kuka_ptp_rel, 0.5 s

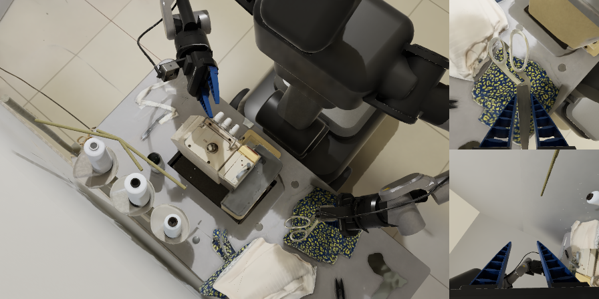R joints 24 -82 21 -137 -35 -43 -15, 263 -108 401, 54 80 26, 44 -1 -90, 50. L joints 27 67 -4 -125 -111 -47 -61, 225 294 80, 30 -36 -88, -71 -70 4, 25. Camera 533 153 1410, -20 -17 -97, -64 77 0

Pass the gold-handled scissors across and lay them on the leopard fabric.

R: GRIP(50.2)
L: PTP_REL {A1 -1.29, A2 -0.52, A3 -2.98, A4 2.68, A5 -2.06, A6 1.33, A7 1.69}
L: GRIP(0.0)
